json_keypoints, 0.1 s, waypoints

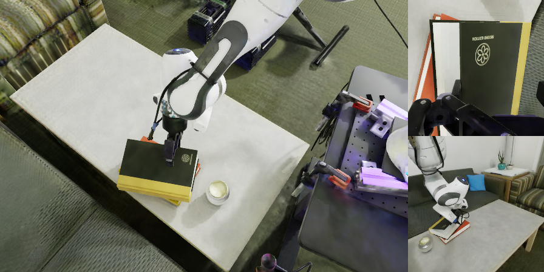R 583 197 141, -14 47 -87, -24 84 49, 89. Camera 323 501 1007, 21 -42 -88, -90 -44 0
{"arm": {"points": [599.5, 140.3, 245.3, 595.7, 151.7, 114.0, 569.4, 242.6, 167.8]}}

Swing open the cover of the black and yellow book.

{"arm": {"points": [594.8, 141.2, 246.2, 590.8, 153.4, 115.1, 563.8, 243.7, 169.4]}}
